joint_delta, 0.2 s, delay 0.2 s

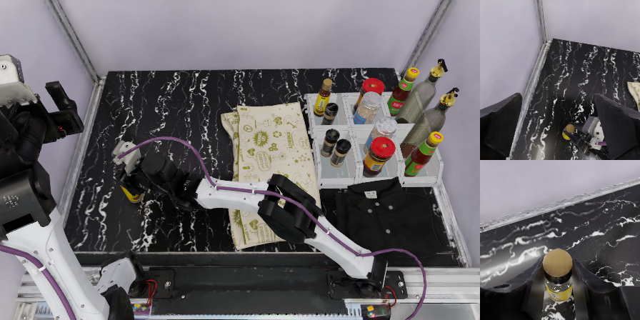R joints 68 141 113 17 0 0, 259 351 136, 36 91 -19, 93 -37 0, 29. L joints 25 57 100 -55 13 3, 230 380 462, 96 21 -20, 22 -98 1, 86. Camera -177 6 953, 51 2 -86, 0 -100 -2

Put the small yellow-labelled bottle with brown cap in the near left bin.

R481396438456480498471
